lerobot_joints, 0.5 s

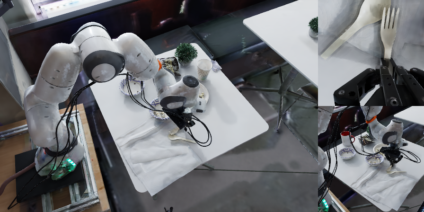R joints 4 33 -6 -120 8 153 -24, 573 -31 14, 0 0 -100, -28 96 0, 10. Camera 219 -604 1115, 21 54 -82, 93 -36 0
{"j1.pos": 3.7, "j2.pos": 33.5, "j3.pos": -6.4, "j4.pos": -119.9, "j5.pos": 7.5, "j6.pos": 153.5, "j7.pos": -23.8, "grip.pos": 11}

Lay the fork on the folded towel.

{"j1.pos": 3.8, "j2.pos": 33.1, "j3.pos": -6.5, "j4.pos": -120.4, "j5.pos": 7.5, "j6.pos": 153.6, "j7.pos": -23.7, "grip.pos": 0}
